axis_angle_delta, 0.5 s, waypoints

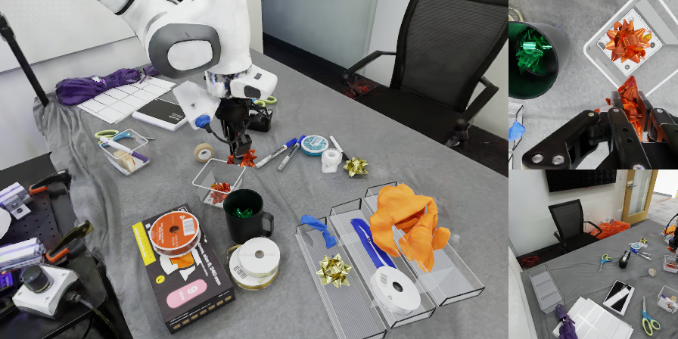R 543 -221 138, -2 0 -100, 21 98 -1, 19. Camera 269 -720 609, 40 62 -67, 81 -58 -5

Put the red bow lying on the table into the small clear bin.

position: -3.9 2.9 -0.1; rotation: 0.15 -0.96 -0.25 1.2; gripper: 0.0
